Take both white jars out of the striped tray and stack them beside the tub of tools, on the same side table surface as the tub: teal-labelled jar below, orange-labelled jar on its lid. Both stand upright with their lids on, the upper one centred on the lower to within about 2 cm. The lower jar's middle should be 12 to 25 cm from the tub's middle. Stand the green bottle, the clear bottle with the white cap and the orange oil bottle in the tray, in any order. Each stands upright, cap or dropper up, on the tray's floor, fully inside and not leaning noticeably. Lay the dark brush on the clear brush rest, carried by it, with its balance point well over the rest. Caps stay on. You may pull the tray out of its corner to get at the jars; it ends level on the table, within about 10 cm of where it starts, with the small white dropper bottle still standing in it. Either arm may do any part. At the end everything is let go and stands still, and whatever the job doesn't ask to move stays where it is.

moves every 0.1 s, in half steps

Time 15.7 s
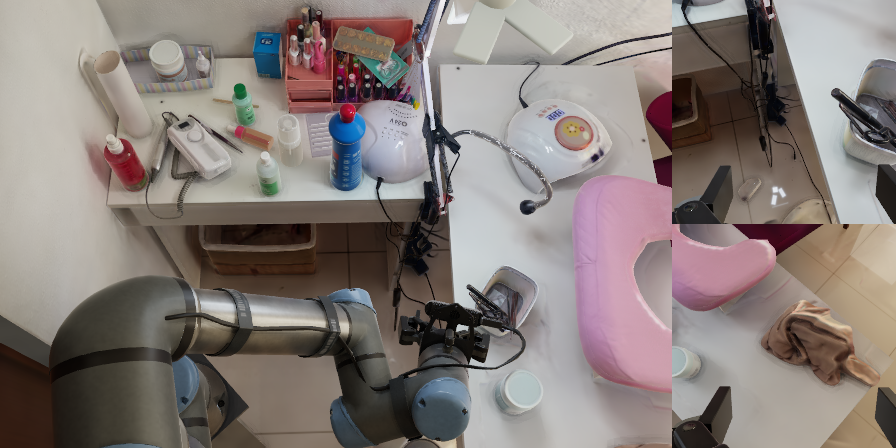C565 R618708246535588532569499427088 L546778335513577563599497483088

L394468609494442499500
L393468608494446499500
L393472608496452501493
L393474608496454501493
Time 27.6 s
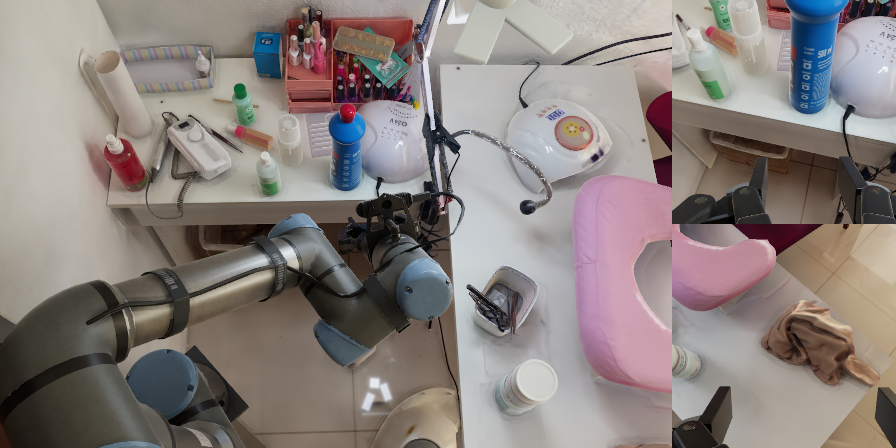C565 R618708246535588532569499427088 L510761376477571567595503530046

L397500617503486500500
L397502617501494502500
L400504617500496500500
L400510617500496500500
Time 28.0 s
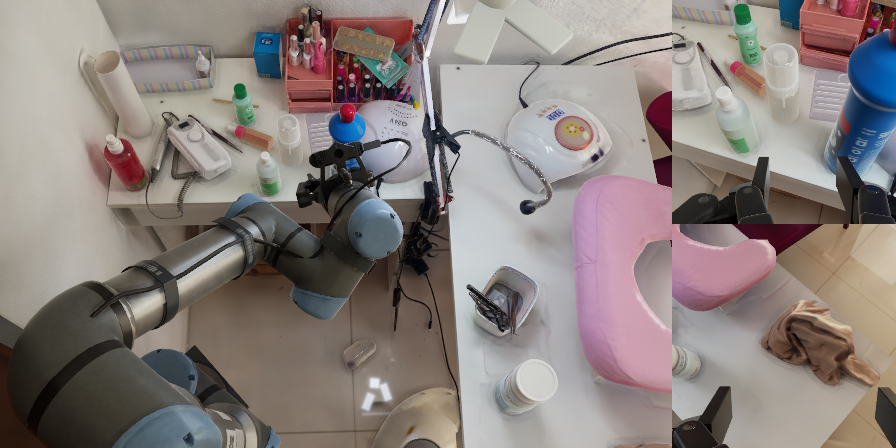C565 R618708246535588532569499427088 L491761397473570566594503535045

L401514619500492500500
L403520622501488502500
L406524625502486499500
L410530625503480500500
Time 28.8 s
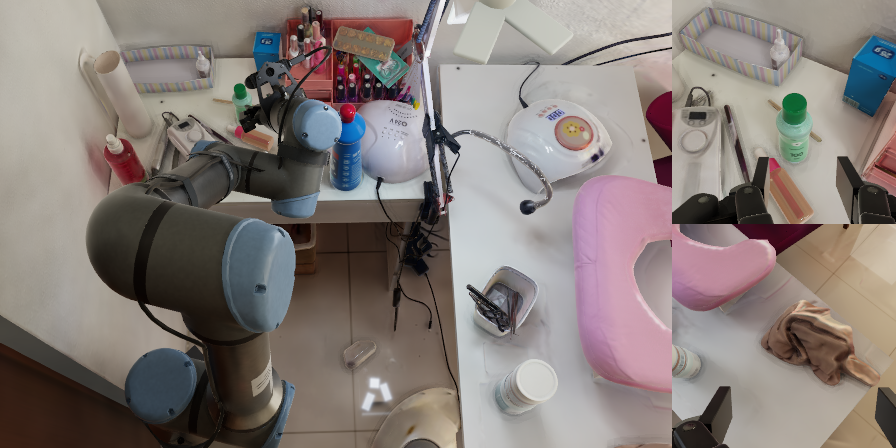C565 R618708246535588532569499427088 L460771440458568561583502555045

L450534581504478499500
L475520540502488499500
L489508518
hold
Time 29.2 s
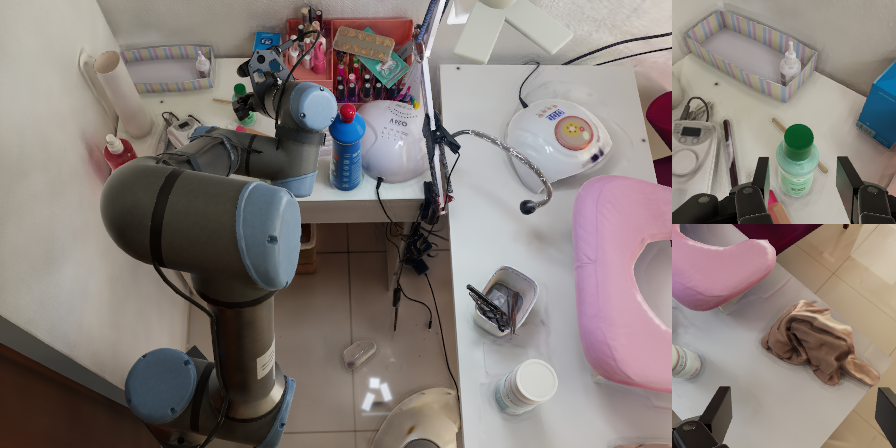C565 R618708246535588532569499427088 L454775450453567557577500563045

hold
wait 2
L489518515
L477534529
L469546540
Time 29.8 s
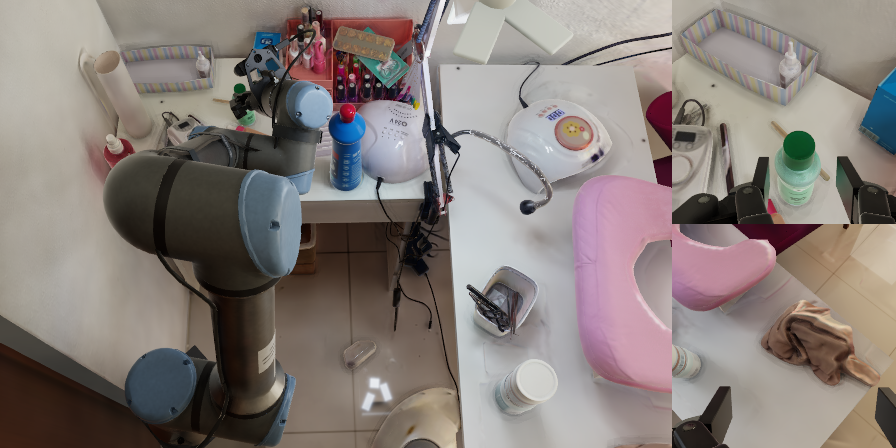C565 R618708246535588532569499427088 L452778453453567557577500563045

L470544537
L477536529
L483528520
L491516511500500500460
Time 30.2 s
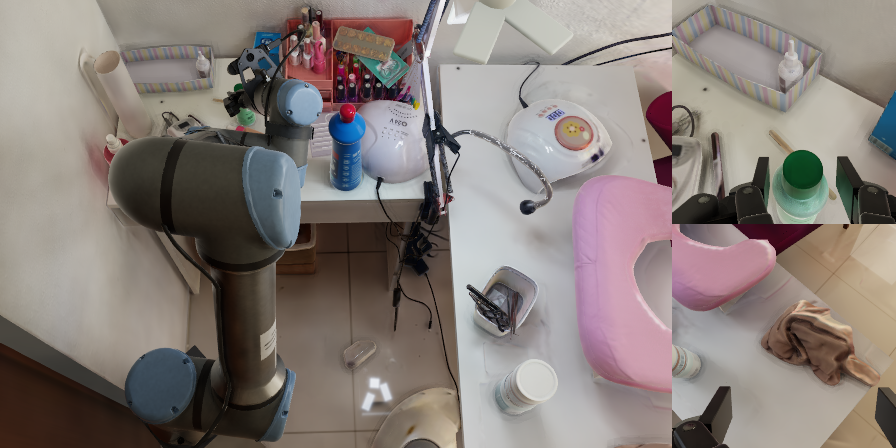C565 R618708246535588532569499427088 L448784458453567557577500563044

L495510506500500500460
L500504503500500500460
L500502500500500500471
L500502500500500500474
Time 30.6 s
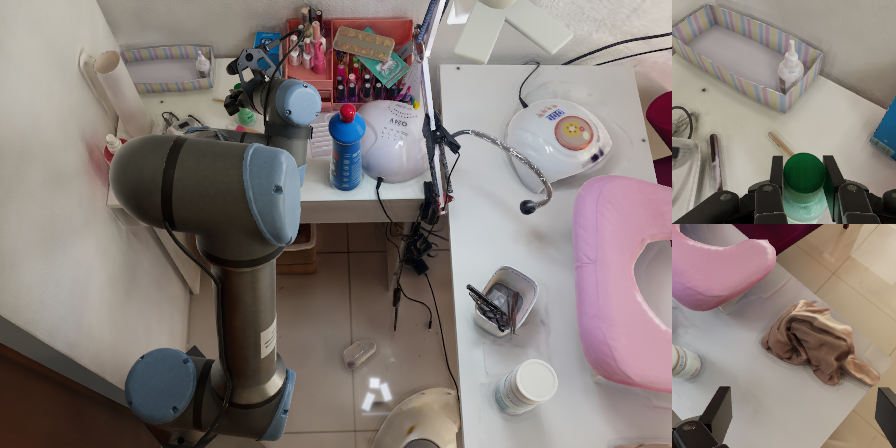C565 R618708246535588532569499427088 L447785459453567557577500563027

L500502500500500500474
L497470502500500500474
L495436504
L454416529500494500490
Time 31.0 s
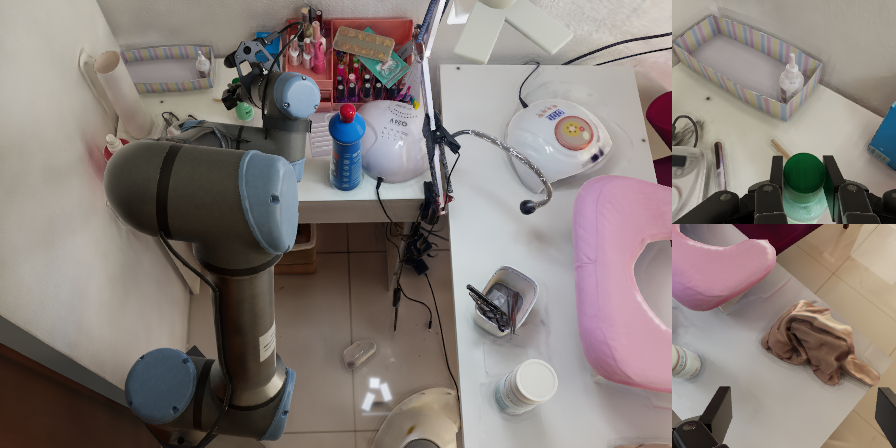C565 R618708246535588532569499427088 L446778459453567557577500564027

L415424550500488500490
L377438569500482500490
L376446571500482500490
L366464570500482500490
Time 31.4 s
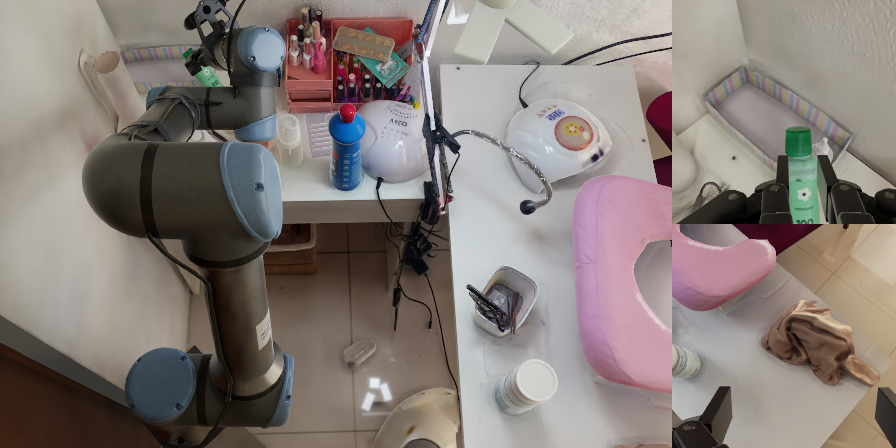C565 R618708246535588532569499427088 L425767471447567552570500572016

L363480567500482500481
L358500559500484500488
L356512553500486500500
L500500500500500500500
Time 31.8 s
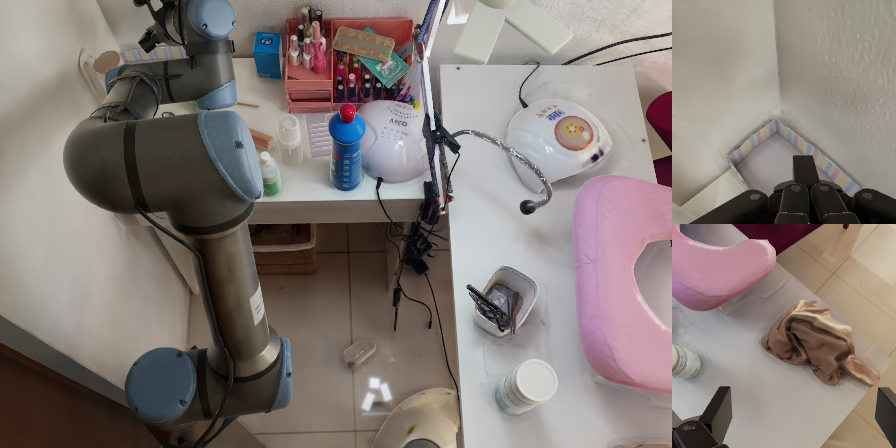C565 R618708246535588532569499427088 L401766481442567547563500578001

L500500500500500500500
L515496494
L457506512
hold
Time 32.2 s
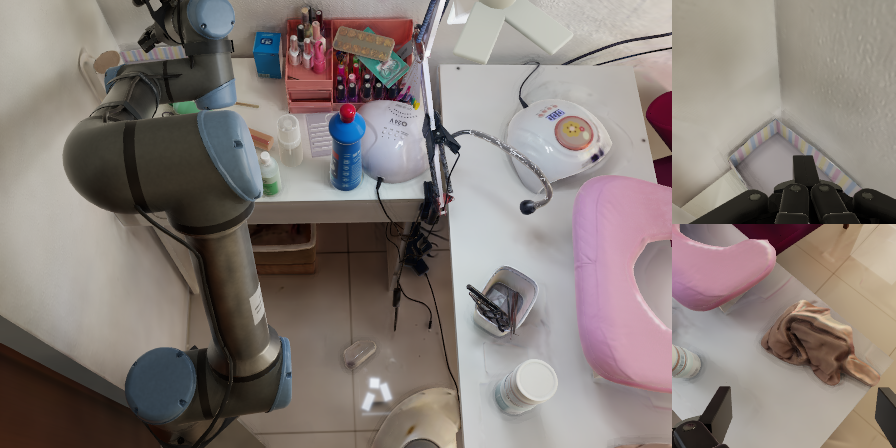C565 R618708246535588532569499427088 L402766481442567547563500578001

hold
hold
hold
L523508484489496488540
L542514467478490476540
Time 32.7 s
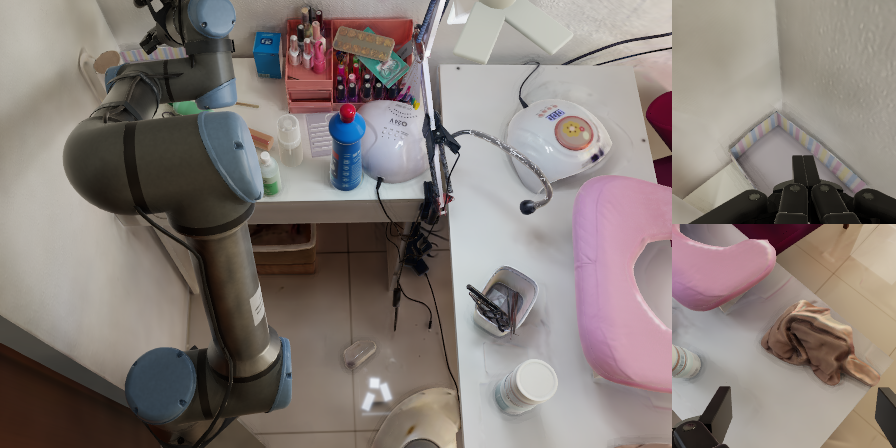C565 R618708246535588532569499427088 L404767479445571543562501579007

L563520447466484460540
L568524441463480455540
L567530439457478452531
L559532442457478452519
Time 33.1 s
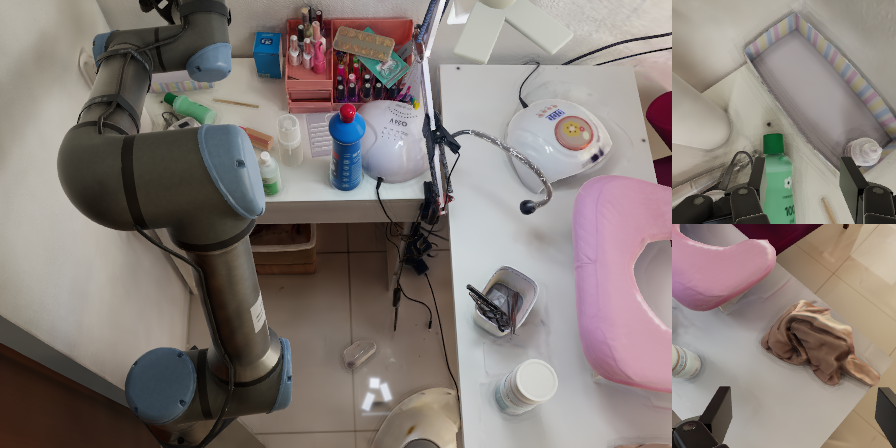C565 R618708246535588532569499427088 L417773468464592516553505585053

L546530451462482458507
L538530457467484462500
L519518479482490479500
L506508491493496490500
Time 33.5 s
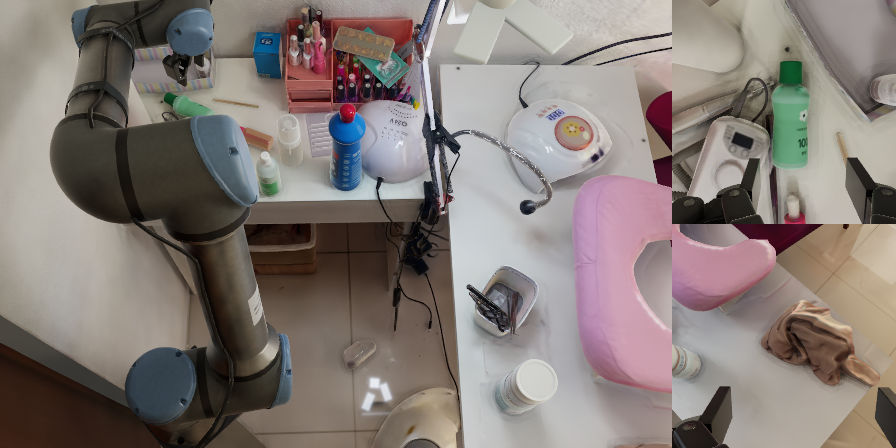C565 R618708246535588532569499427088 L423777462483599497547510588056

hold
hold
hold
hold
L487526499495500504500
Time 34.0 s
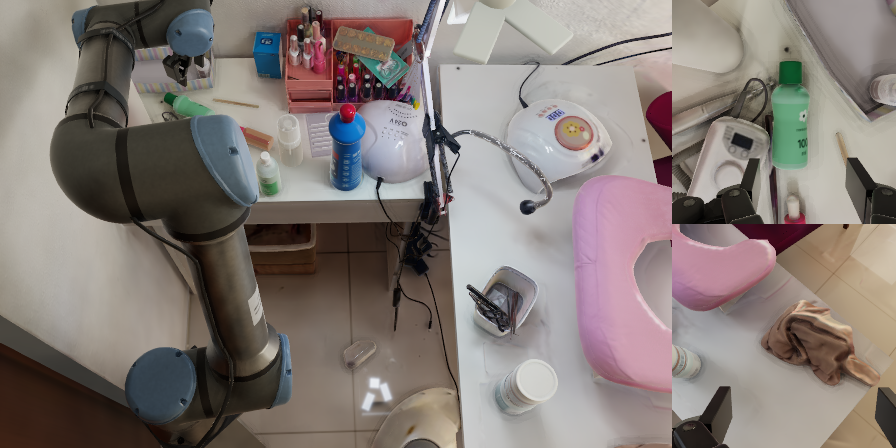C565 R618708246535588532569499427088 L423777462483599497547511588056

L476554500489502505500
L467582502483502507500
L464588504483504507500
L473586500488502507500
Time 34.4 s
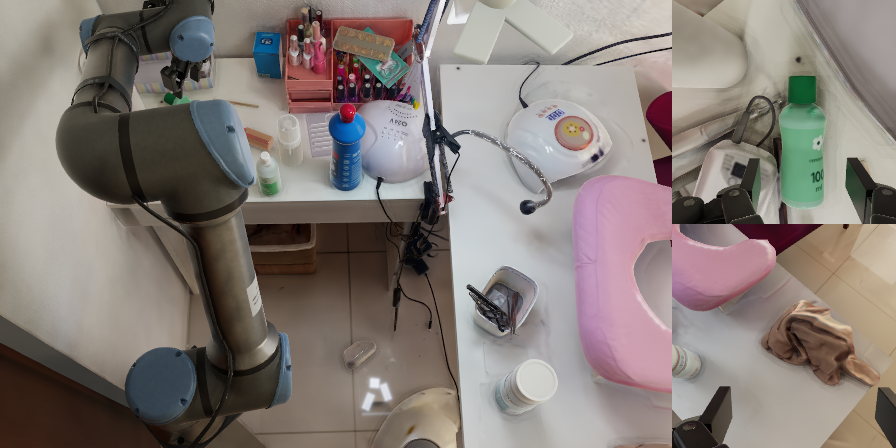C565 R618708246535588532569499427088 L417791462479597488548521586056

L482580499492502503500
L492566496
L492558496
L494544495
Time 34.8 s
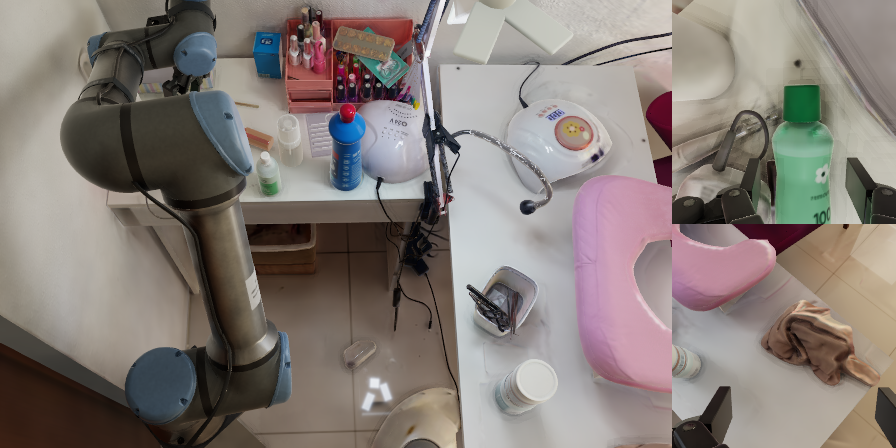C565 R618708246535588532569499427088 L415803461478597486548523585056

L492536496
L495524496
L496516498
L499508498500500500460
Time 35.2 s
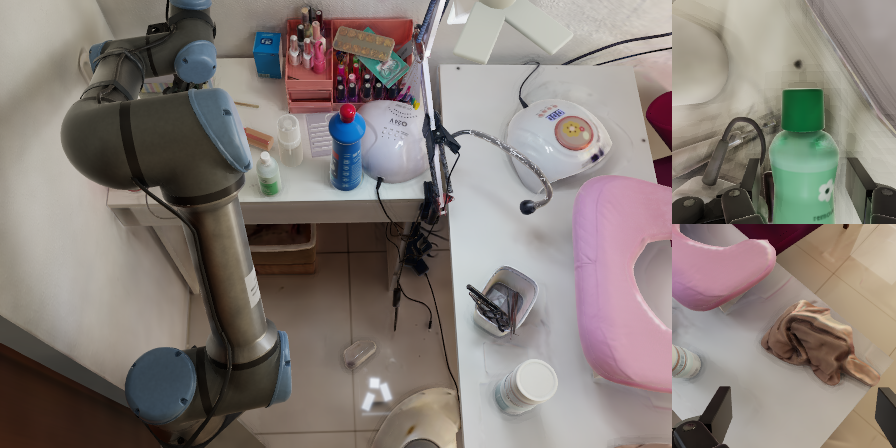C565 R618708246535588532569499427088 L414807461478597486548523585056

L499506498500500500460
L499504498500500500460
L500502500500500500460
L500502500500500500460
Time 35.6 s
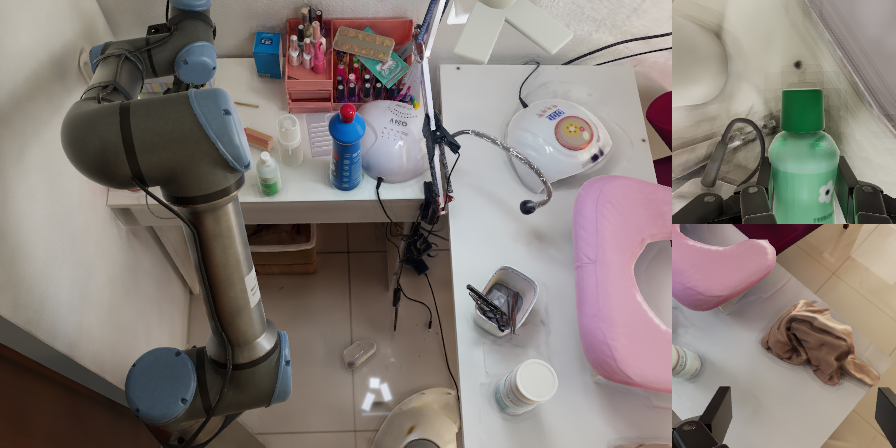C565 R618708246535588532569499427088 L414807461478597487548523585040

L499502498500500500460
L509478506500496500490
L518454511500492500490
L548432505504470502490
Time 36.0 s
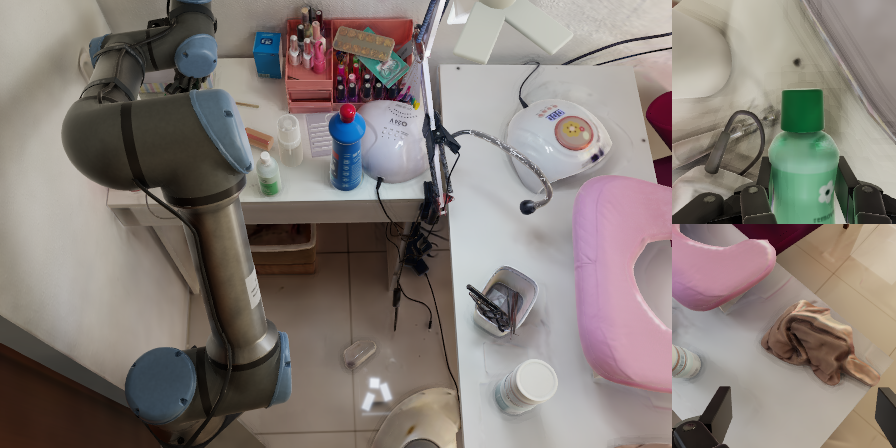C565 R618708246535588532569499427088 L416802462478596486544523587040

L570428491508450504490
L572442490512434506490
L555458497512432506490
L535480507511432505490
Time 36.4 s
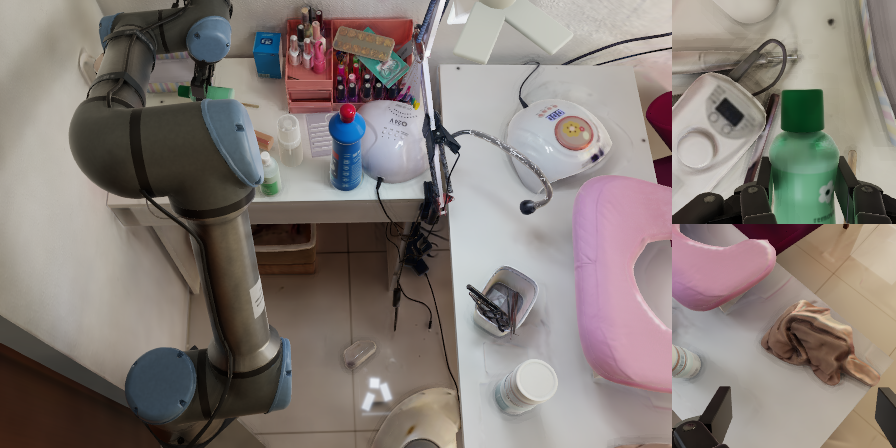C565 R618708246535588532569499427088 L427794461480597484511519598040

L527490513509432506490
L522498516509432506490
L522502516509432506490
L521500515511432505490
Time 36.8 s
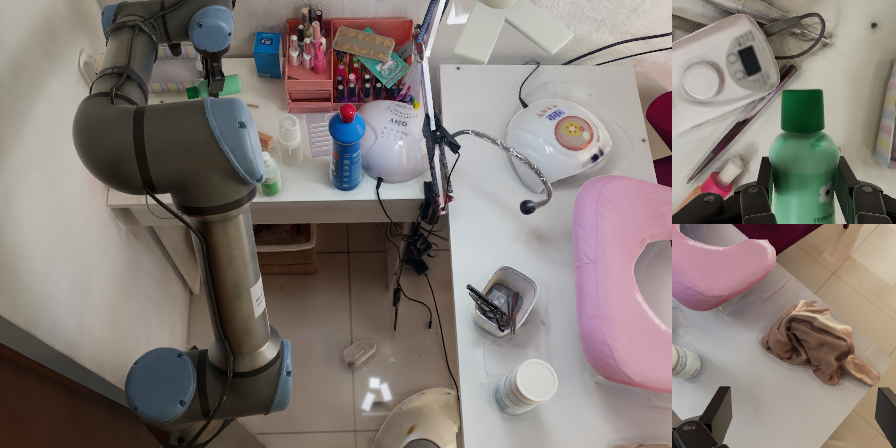C565 R618708246535588532569499427088 L431792463485597482462511592040

L519500516511432505490
L521502515509432506490
L522502516509432506490
L524506520509432506490
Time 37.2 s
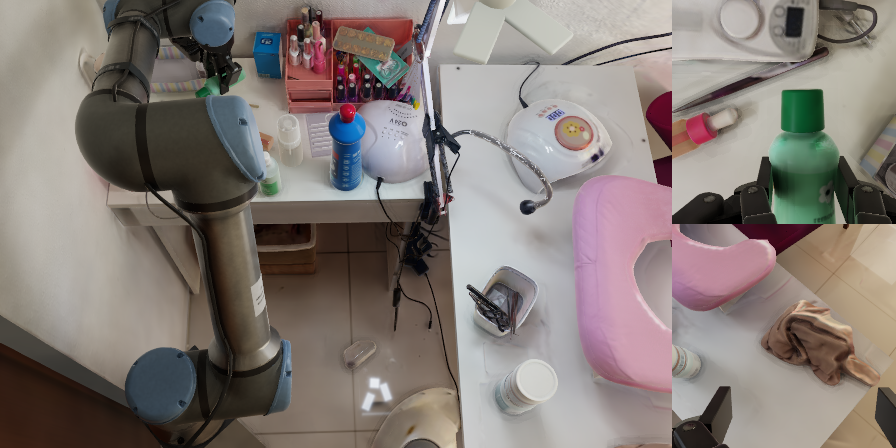C565 R618708246535588532569499427088 L435792466489598482426504567040

L525510524511430505490
L530520530511430505490
L532526534511432505490
L535534534509436506490
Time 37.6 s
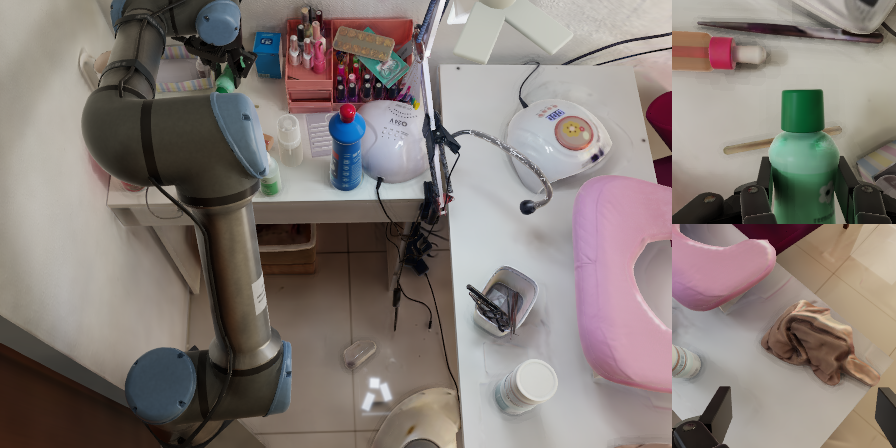C565 R618708246535588532569499427088 L440796471493599485404497529040

L533536535509438506490
L523548525505458504490
L512558513504478502490
L505546504
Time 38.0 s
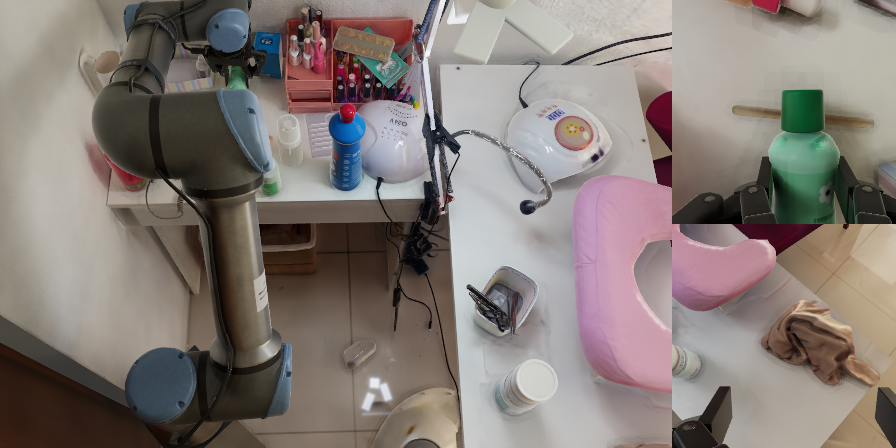C565 R618708246535588532569499427088 L443805475494599487400494505040

L504530499
L502512499499500498517
L502508499500500500517
L502504499500500500517
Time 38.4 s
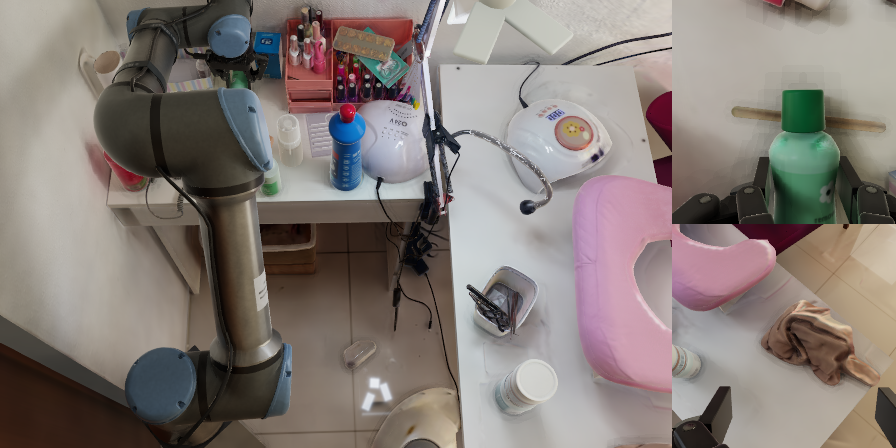C565 R618708246535588532569499427088 L444807475494599487400495505044

L500502500500500500513
hold
hold
hold
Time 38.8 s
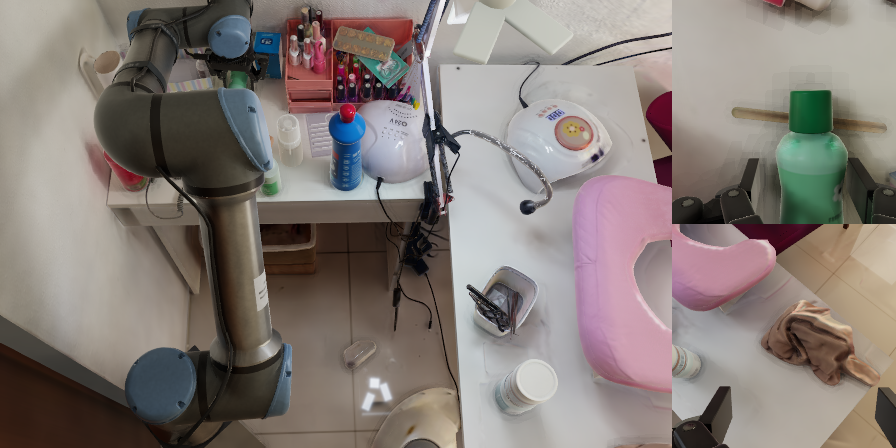C565 R618708246535588532569499427088 L444807475494599487400495505057

hold
L499502498516500498500
L498502497532500496500
L496498495552502494500
L496494495561502492500
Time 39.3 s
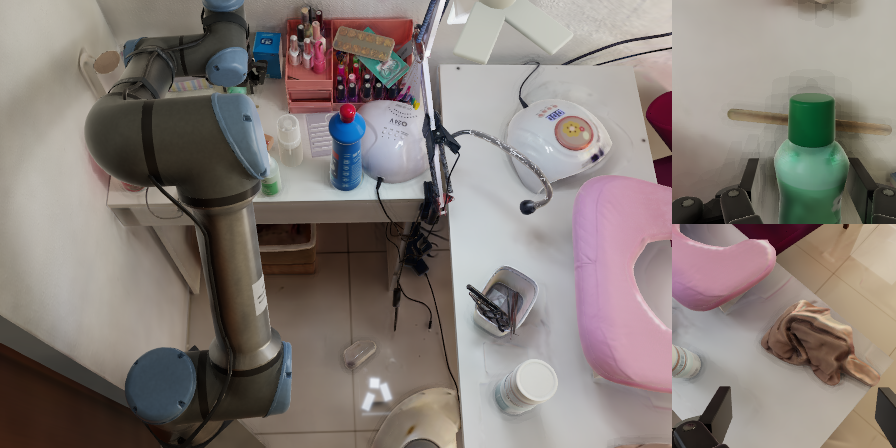C565 R618708246535588532569499427088 L443808475497599510400496504057

L495496494565502490500
L495496494560502491500
L496496495545502494500
L498498497530500498500
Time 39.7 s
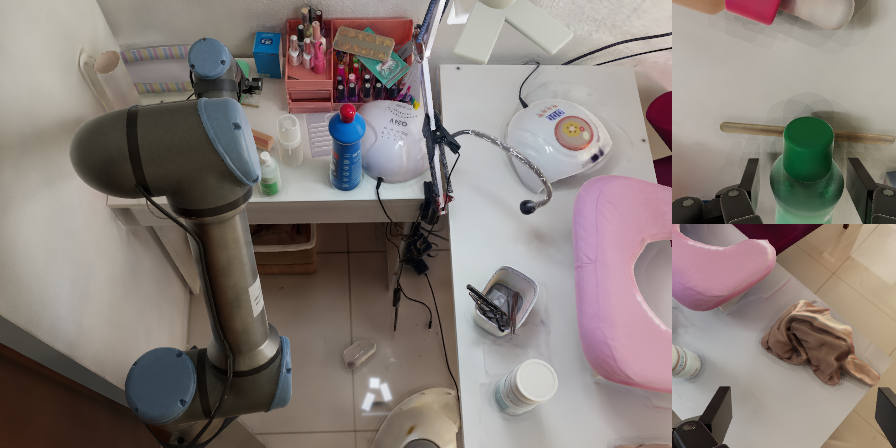C565 R618708246535588532569499427088 L443808474502591541400500505057

L499498498513500498460
L499502498504500499460
L499502498500500500460
L499502498500500500460
